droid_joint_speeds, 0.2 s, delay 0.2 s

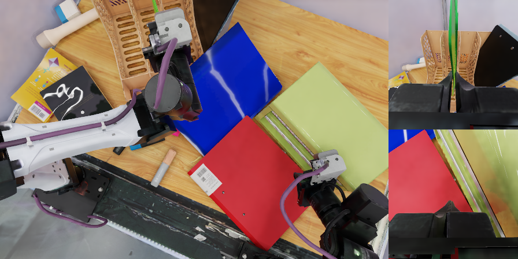R joints -2 59 28 -20 -28 -29, 254 -255 82, 58 44 -68, 60 -80 -1, 0. L joints -43 96 60 52 -83 17, 387 175 292, 76 64 3, 64 -76 0, 5. Camera 155 1 749, 15 6 -99, 40 -92 0

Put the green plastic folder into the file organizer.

[0.00, 0.00, 0.00, 0.00, 0.00, 0.00, 1.00, 0.16, 0.16, 0.17, -1.86, 0.22, -1.16, 1.00]
